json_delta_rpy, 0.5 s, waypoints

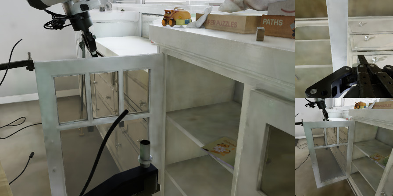R 514 310 273, 28 -8 -96, 25 97 -1, 0. Camera 78 -636 470, 55 76 -33, 81 -58 0

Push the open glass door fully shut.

{"arm": {"position": {"x": -10.9, "y": -38.3, "z": -9.6}, "rotation": {"roll": 0.3, "pitch": -2.3, "yaw": 0.2}}}
